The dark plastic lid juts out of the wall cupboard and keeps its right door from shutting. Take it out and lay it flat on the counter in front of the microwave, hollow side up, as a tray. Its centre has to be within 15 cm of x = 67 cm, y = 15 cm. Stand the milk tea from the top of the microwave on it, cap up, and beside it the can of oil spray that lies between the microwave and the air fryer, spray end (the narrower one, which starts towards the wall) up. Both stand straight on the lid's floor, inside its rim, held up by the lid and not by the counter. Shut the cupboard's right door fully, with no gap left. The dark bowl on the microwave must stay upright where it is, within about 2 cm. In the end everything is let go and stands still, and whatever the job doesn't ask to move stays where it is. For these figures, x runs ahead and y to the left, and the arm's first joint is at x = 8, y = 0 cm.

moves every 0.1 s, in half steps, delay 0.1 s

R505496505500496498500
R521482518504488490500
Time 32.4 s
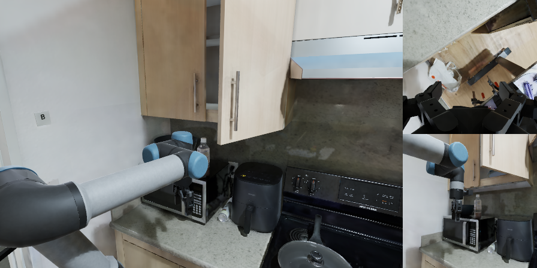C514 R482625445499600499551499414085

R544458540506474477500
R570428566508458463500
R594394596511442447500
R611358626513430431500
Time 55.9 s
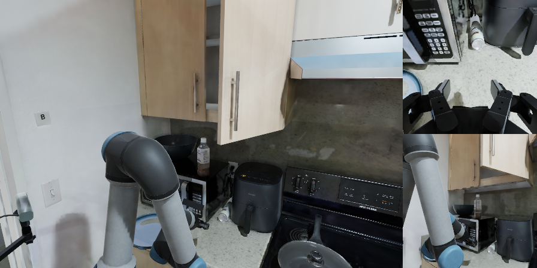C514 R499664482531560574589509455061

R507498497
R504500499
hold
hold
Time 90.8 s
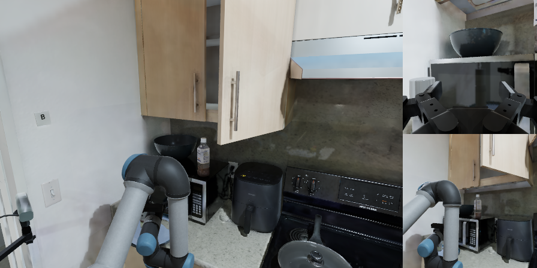C514 R450643511503479598600504498085

R708390532523516508500
R751366517525520506500
R687398507518514503500
R733372486522518502500
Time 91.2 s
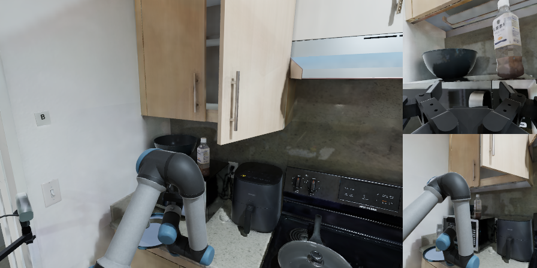C514 R477629515511469594599508491085

R679400485516514501500
R727370460520518499500
R676398464514514498500
R720368435517516497500
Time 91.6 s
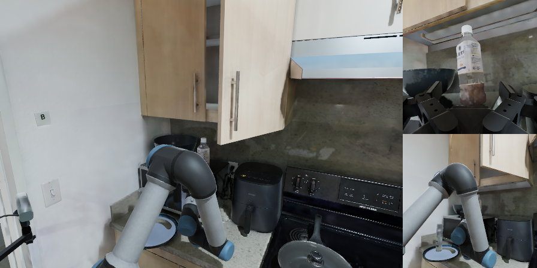C514 R502615513517462591598509485085

R669398445513512496500
R707368412513516494500
R729346380514520490500
R688372395510516491500
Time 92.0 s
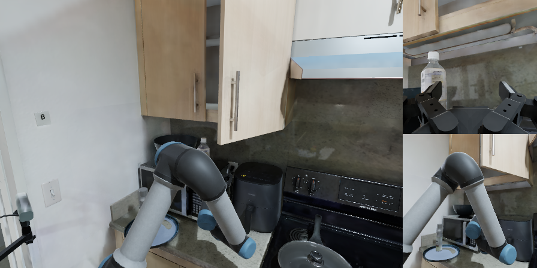C514 R525601506522456587597509479085

R696358366508518491500
R639396397505514493500
R646384376503516492500
R645376358502516490500
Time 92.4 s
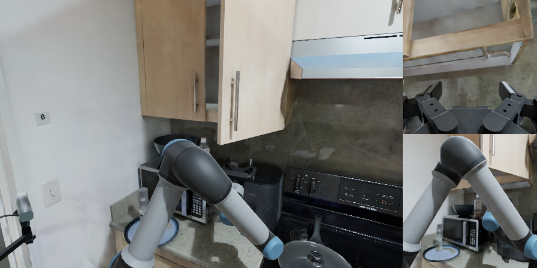C514 R548585492527452583596506473085

R643370343502518490500
R631374343499518492500
R606392361497516491500
R574420395497512495500
